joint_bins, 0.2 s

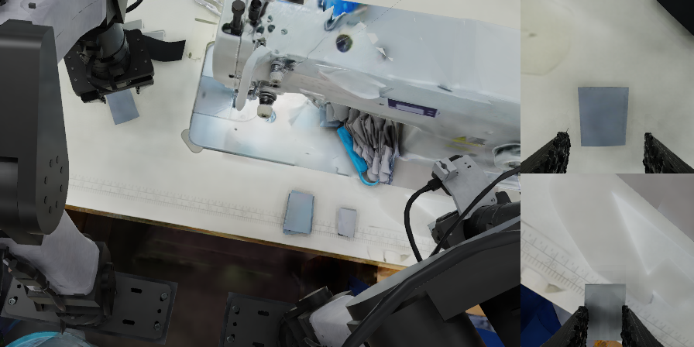R joints -52 87 51 -54 -8 -88, 167 -316 57, 11 8 -99, 58 -81 0, 24. L joints 7 98 59 -50 0 -24, 288 173 41, 1 0 -100, 50 -87 1, 48. Camera -3 -2 708, 30 -7 -95, 17 -98 12

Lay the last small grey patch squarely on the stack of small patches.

143 111 113 131 129 165 56 128 130 124 135 128 128 134
